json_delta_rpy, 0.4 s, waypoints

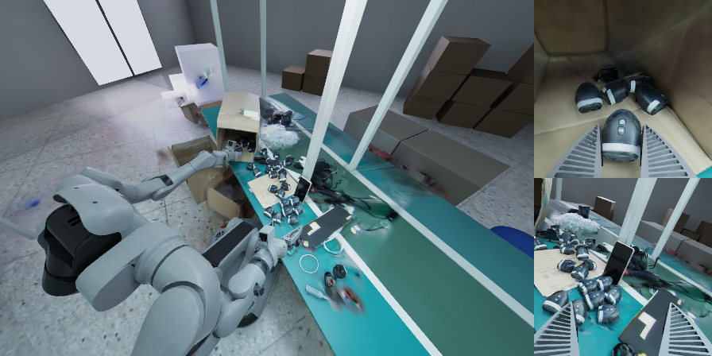R 356 -255 186, 92 1 -40, 14 -94 31, 119. L 784 328 63, 83 24 -51, 19 -97 -15, 54. Camera -2 -358 871, 59 33 -73, 50 -87 1

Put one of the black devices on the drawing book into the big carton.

{"left": {"position": {"x": 40.2, "y": 24.4, "z": 1.9}, "rotation": {"roll": -0.2, "pitch": -0.7, "yaw": 0.5}, "grip": 0.42}}
